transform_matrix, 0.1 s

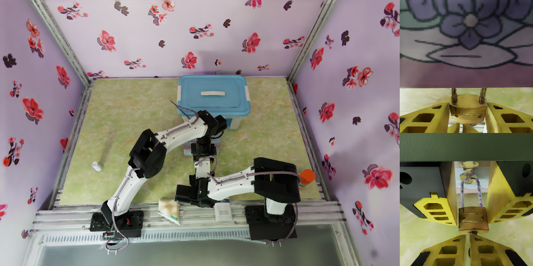R 187 -39 60, 83 -4 -55, -3 -100 4, 0. L 219 -45 54, -28 0 -96, -1 -100 0, 28. Camera -149 1 935, 51 -4 -86, -5 -100 2
right matrix: 0.554 -0.025 0.832 0.187 0.018 -0.999 -0.043 -0.039 0.832 0.039 -0.553 0.060; gripper: 0.000
left matrix: 0.961 -0.006 -0.277 0.219 -0.006 -1.000 -0.001 -0.045 -0.277 0.002 -0.961 0.054; gripper: 0.028

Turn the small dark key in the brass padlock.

right matrix: 0.561 -0.025 0.827 0.187 0.031 -0.998 -0.051 -0.042 0.827 0.054 -0.559 0.058; gripper: 0.025
left matrix: 0.957 -0.001 -0.289 0.216 0.000 -1.000 0.005 -0.043 -0.289 -0.005 -0.957 0.055; gripper: 0.000
